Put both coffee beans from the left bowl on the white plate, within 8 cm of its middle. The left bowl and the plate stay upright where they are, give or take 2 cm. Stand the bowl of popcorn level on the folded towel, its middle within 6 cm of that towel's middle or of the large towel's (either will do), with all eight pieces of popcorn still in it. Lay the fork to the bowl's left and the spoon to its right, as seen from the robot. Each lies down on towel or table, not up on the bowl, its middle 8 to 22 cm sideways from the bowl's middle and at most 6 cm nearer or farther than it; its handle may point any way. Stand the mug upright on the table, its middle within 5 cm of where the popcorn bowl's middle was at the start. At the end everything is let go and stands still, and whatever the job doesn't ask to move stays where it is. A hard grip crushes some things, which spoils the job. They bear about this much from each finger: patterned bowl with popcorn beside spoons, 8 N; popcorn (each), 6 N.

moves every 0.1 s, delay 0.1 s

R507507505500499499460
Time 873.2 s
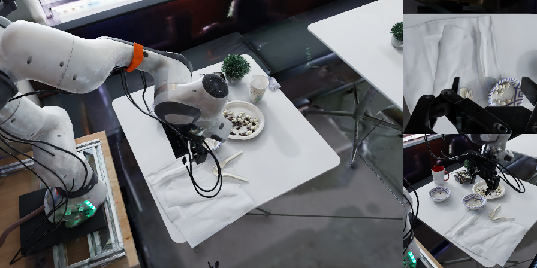C555 R491716389479597510460482590088e397602368

R514514509499498498460
R524522515499497497460
R532529521498496496460
R535530523499496496469
R538531524499496496479
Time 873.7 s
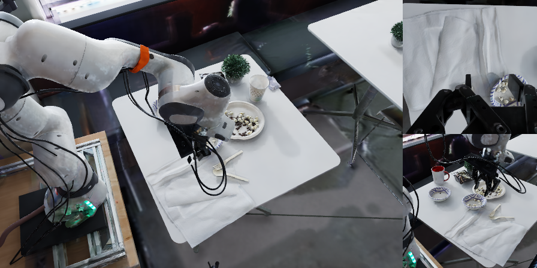C555 R497723393482598508457485589048e404603371

R540530524499496496488
R542531524499495495500
R533522518500496497500
R533522519500496497500
R535523520500496496500
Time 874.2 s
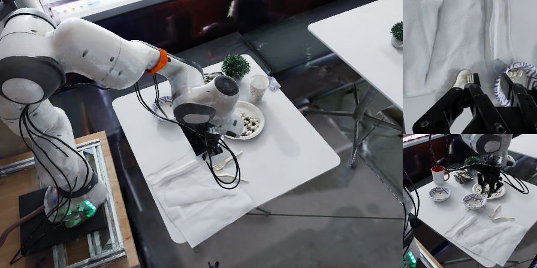C555 R507733399486599505453489588036e417605377

R539526523499495495500
R531521519500496496500
R532523520500496496500
R535525520500496496500
R539527522499495495500
